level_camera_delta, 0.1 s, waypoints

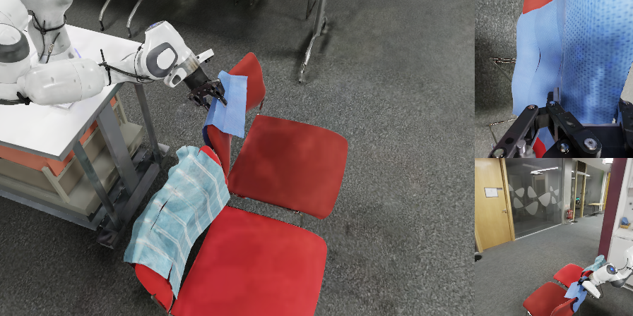R -65 967 946, 54 82 -20, 82 -56 -8, 56. Camera 1705, 0 80 60, 100 0 0

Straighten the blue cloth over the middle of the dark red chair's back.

R500486504504499503462
